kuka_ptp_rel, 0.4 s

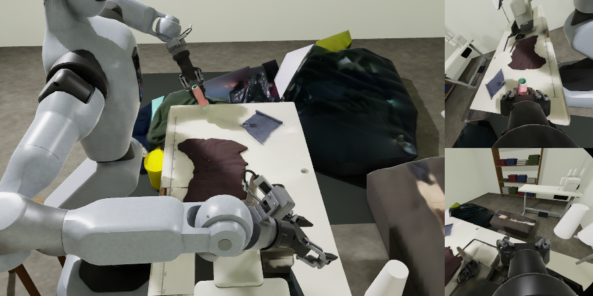R joints -108 8 76 97 72 -35 -27, 537 -457 213, 74 29 -60, 36 -93 -1, 90. L joints 153 -30 -96 -124 -16 -14 42, 273 307 84, 39 -57 -73, -91 -12 -39, 33. Camera 305 -954 894, 3 77 -64, 100 -4 0

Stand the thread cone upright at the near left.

L: PTP_REL {A1 -3.20, A2 1.31, A3 4.83, A4 2.75, A5 -16.81, A6 16.48, A7 2.81}
L: GRIP(0.0)
